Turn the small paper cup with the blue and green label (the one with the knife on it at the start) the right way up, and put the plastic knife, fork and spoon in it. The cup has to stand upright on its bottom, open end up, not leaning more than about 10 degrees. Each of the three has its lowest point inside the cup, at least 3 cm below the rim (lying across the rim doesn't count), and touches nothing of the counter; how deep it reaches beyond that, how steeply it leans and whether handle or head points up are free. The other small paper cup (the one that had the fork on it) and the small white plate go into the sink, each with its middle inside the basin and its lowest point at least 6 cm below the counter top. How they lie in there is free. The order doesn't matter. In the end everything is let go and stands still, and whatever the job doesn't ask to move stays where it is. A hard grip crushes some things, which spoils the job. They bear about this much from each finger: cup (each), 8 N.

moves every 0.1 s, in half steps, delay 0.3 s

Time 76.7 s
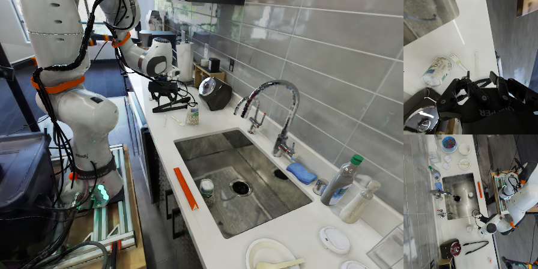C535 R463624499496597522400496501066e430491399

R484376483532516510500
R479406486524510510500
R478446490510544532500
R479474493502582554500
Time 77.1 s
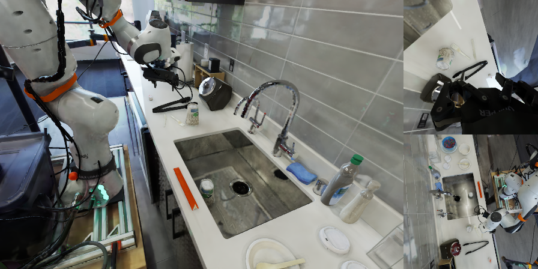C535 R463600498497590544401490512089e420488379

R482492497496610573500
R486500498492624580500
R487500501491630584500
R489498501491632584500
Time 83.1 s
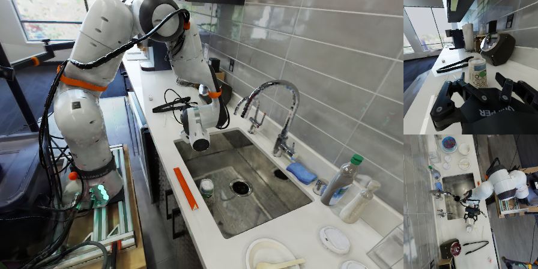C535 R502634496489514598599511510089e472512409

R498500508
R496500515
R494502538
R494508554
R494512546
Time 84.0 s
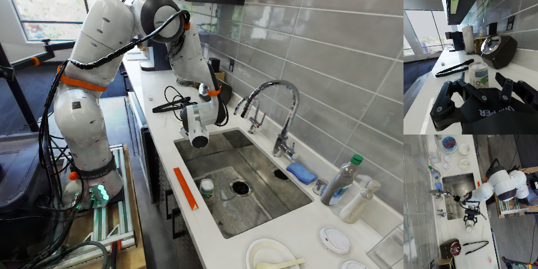C535 R501632502489511599599512510089e472513411

R495522534494500498500
R496522530494500498500
R497520526492498498500
R497520526492498498500
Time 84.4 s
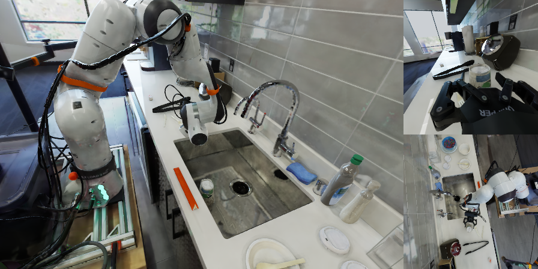C535 R501632508489511599599512510089e472514413

R496520522492498498500
R497520520494500498500
R495520517494500498500
R496520514494500498484
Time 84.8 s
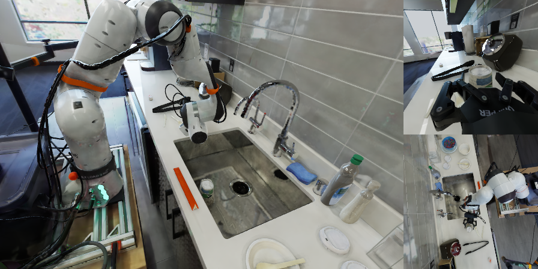C535 R500633511489511599599512510089e472515414

R495520511492500498484
R496518507492500498487
R496518507492498498500
R496516507494498498500
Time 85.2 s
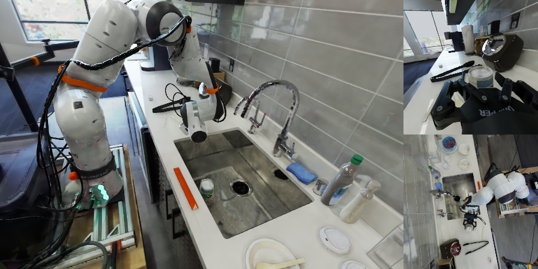C535 R500633512489511599599512510082e472516415

R497516505494498498500
R497514505
R497512503
R500508500
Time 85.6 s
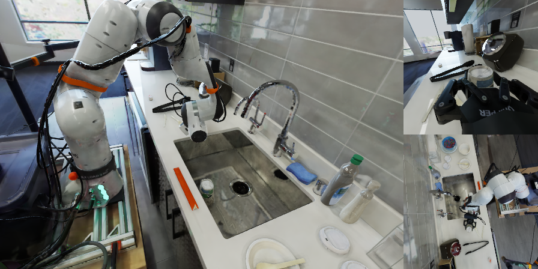C535 R500634513489512599599512510073e472516415

R503504497
R505502497
R503500497
hold
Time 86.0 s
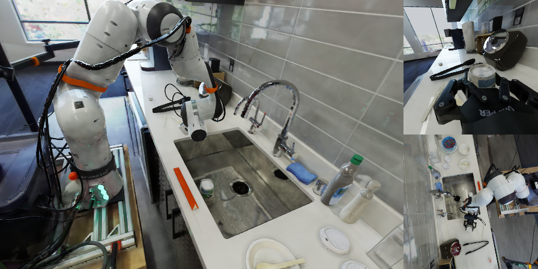C535 R499635514488514598599512510073e471516416

hold
hold
hold
hold
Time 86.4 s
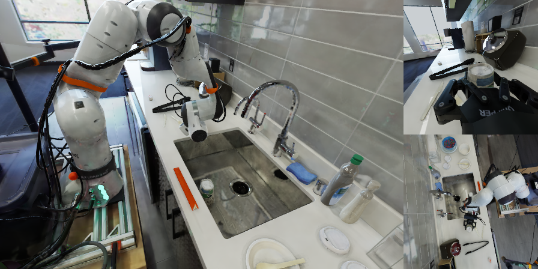C535 R500636513488514598599512510073e471516416

R500502500
R500508500
R500514500
R500518500
R502520501
R501520502
R501518502
R501518502
R501516502
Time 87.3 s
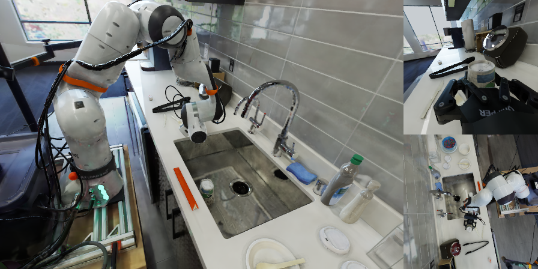C535 R500638513488515598599513510073e472518417

R501516502
R501516502503500495500
R502518501
R500524500
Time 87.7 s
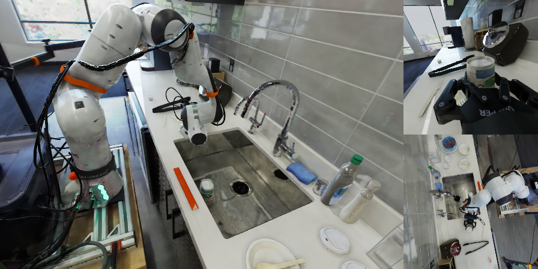C535 R500641513488515598599514510073e474520418

R501528498
R500500500500500500500
hold
hold
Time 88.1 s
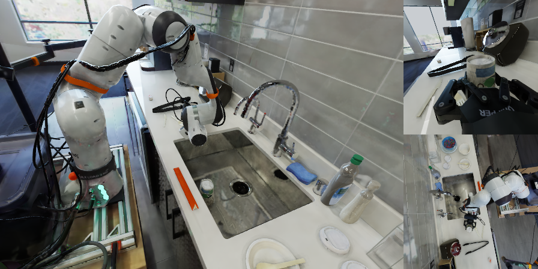C535 R500642514488514598599513510073e474521418

hold
R500488500
R500476500
R506448493503500495500
R512422487506500493500
R528420464514502487500
R537428444518502486500
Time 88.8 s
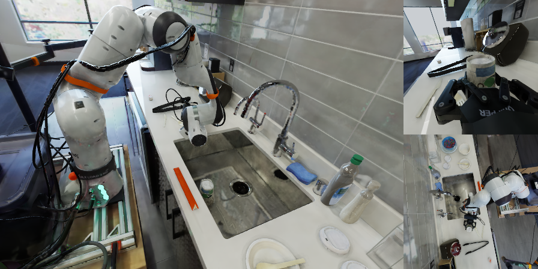C535 R500641514488514598599513510073e474520418

R536446433520500487500
R530466431520498487500
R521478441520498487500
R509486459515496489500
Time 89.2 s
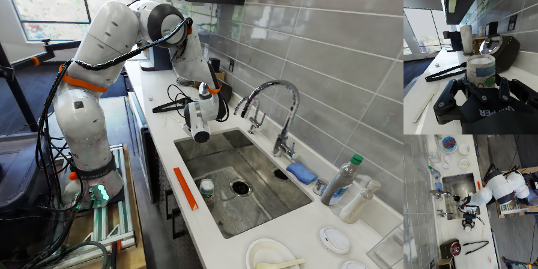C535 R506632512490510599599508509073e473517415

R496492476514494452500
R487494486514492413500
R486494492516492382500
R486494492518492368500
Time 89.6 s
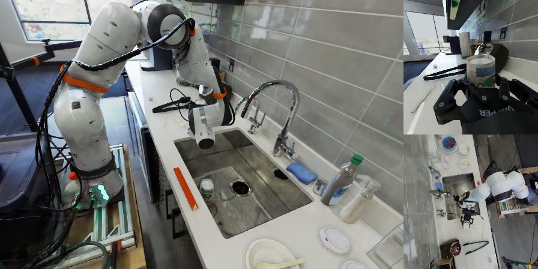C535 R511630505492504600600501508073e475517412

R486496492517494364500
R486496492517494362500
R487496495518494360500
R489496495518496360500
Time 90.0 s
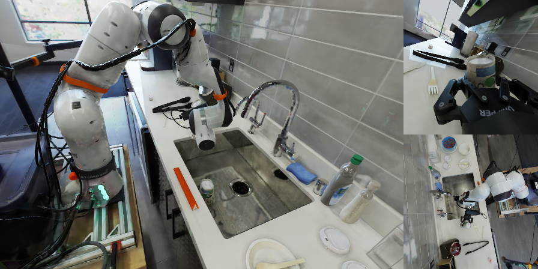C535 R511629504492502600585448508073e475518412

R491496496518496358500
R493496494518496358500
R493496494518498358500
R495496495520498359500
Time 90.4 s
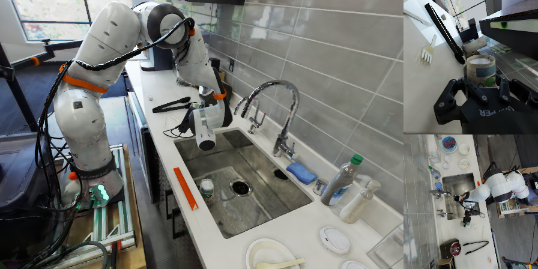C535 R510629504490502599530405505073e475518414

R495496497520498359500
R495498497520498359500
R495498497518498358500
R495498497518500358500
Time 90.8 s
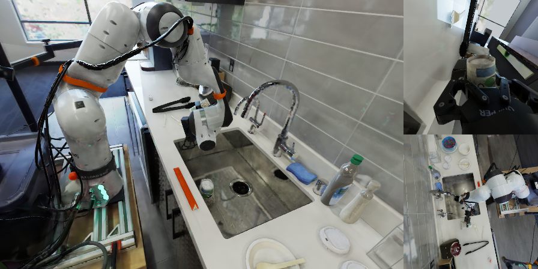C535 R510629504490503599460408498073e474518415

R500504492518500397500
R503510488517500436500
R506514485513502466500
R507514487511502480500
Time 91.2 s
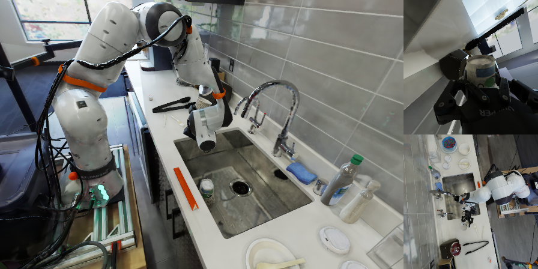C535 R510629504490503599411455492073e473518417

R507512489510500486500
R509510490511500488500e512528518
R511510488511500488500e513532520
R511512488511500488500
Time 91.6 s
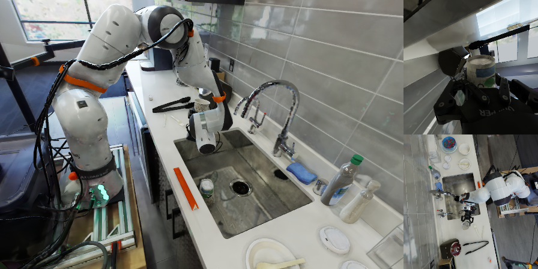C535 R510631502490501600404472491073e474520418

R506512493511500490500
R503506497508500492500
R501502498506500493500
R500498500506500493500
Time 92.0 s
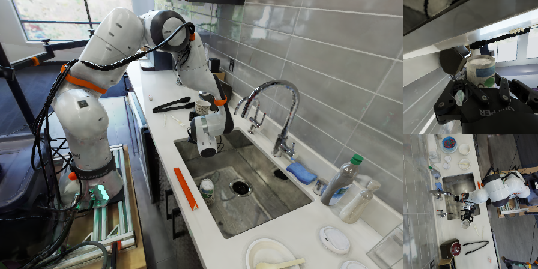C535 R512633501490498600404475490073e475523420

R500496500506500493500
R499496498506500493500
R499500498505500495500
hold
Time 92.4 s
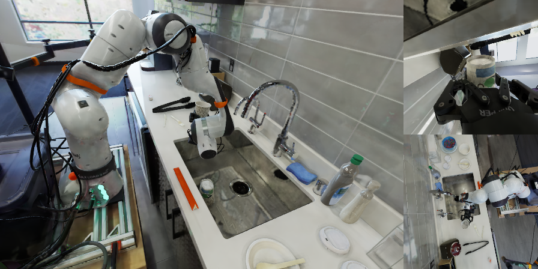C535 R512634501490497599404476490073e476525421

hold
hold
hold
hold
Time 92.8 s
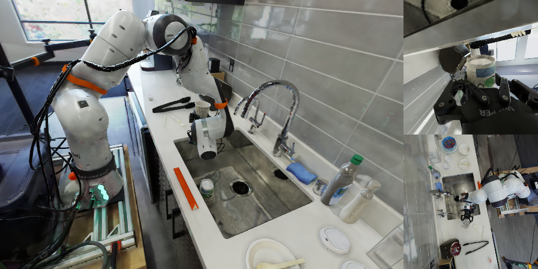C535 R512633501490495599403478489073e477526421

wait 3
R500506500
R500514500
R501522498
R502528501
R502528501e500524523
